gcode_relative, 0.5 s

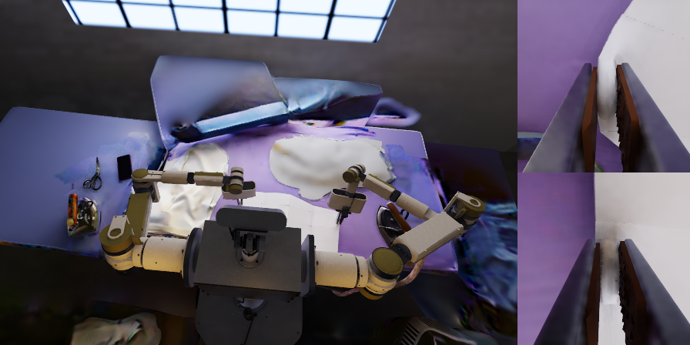R 307 -390 76, -43 5 -90, 13 99 -1, 9. L 365 88 68, 0 0 -100, 19 -98 0, 9. Camera -168 -22 1323, 49 2 -87, 8 -100 2

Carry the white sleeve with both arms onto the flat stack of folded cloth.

T1 G91 G1 X21.3 Y85.6 Z59.6 A0.1 B0.0 C0.0 S0.0
T2 G91 G1 X22.2 Y77.8 Z59.2 A0.1 B0.0 C0.1 S0.0
